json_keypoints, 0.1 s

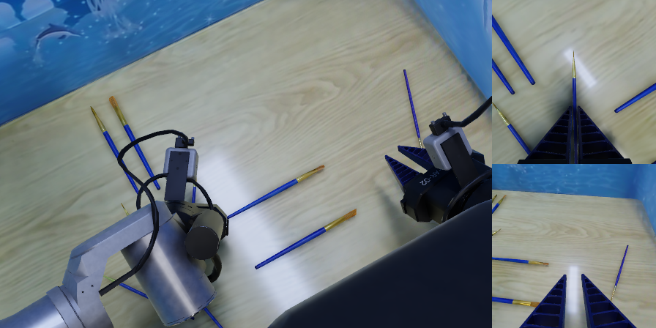R 267 -279 111, 81 12 -57, 14 -99 -1, 23. L 356 12 12, 36 -23 -90, -53 -85 0, 10. Camera 149 30 874, 26 -14 -95, -48 -88 0
{"right": {"points": [170.1, -293.3, 179.9, 264.5, -258.1, 111.4, 270.4, -300.4, 111.1]}, "left": {"points": [312.8, 39.4, 120.6, 348.6, -0.5, 12.2, 364.3, 24.8, 12.2]}}

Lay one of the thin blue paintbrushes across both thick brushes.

{"right": {"points": [170.0, -293.2, 180.0, 264.5, -258.4, 111.3, 270.3, -299.9, 111.1]}, "left": {"points": [311.7, 39.9, 118.8, 350.1, 4.1, 10.4, 360.6, 21.1, 10.4]}}
